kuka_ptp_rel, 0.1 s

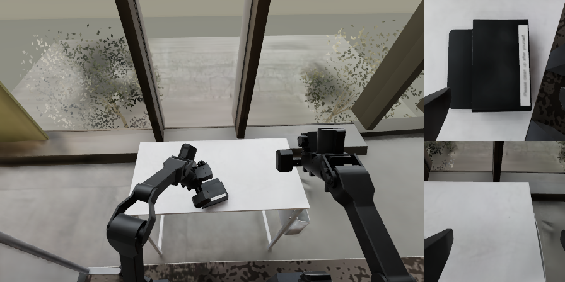R joints 0 70 73 -44 1 0, 352 -255 350, 75 -2 -66, -1 -100 2, 86. L joints -19 112 75 -35 21 49, 375 57 109, 14 -43 -89, -95 -32 0, 86. Camera -45 44 911, 64 -3 -77, -5 -100 0

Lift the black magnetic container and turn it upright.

L: PTP_REL {A1 -0.37, A2 1.47, A3 -0.69, A4 2.26, A5 -0.12, A6 -0.34}
L: GRIP(86.0)
